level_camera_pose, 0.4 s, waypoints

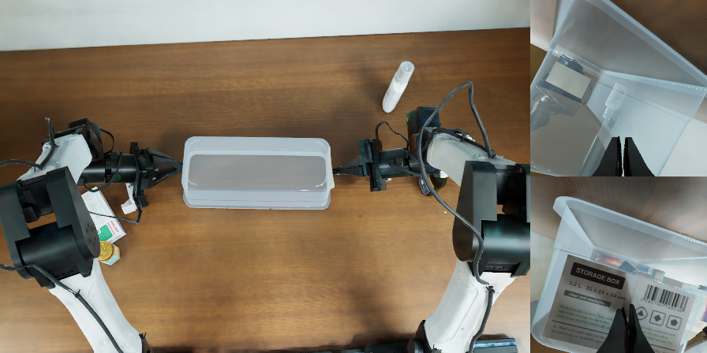R 148 843 341, -90 43 5, 9 30 -95, 0. L -184 841 342, 89 42 18, -38 45 81, 0. Camera 909, 0 93 36, 100 0 0
R537711335410543505509530405000 L454710336589542518462545581000

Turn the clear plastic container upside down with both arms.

R539712335413548504512529405000 L454712334589544515462550578000
